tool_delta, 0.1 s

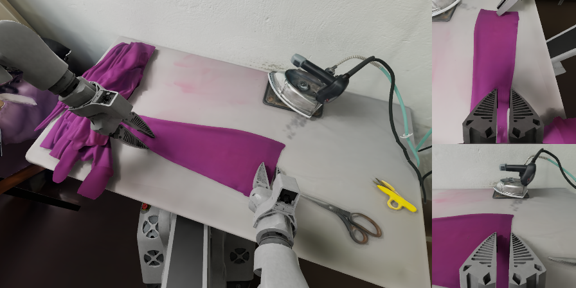R 171 534 146, 22 62 75, 96 1 -29, 34. L -209 531 236, 41 90 -12, -28 0 -96, 34. Base. Camera 552, 2 92 39, 100 -2 0

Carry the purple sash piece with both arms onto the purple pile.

R499503502499500500498 L499501502500499500498 B500500500
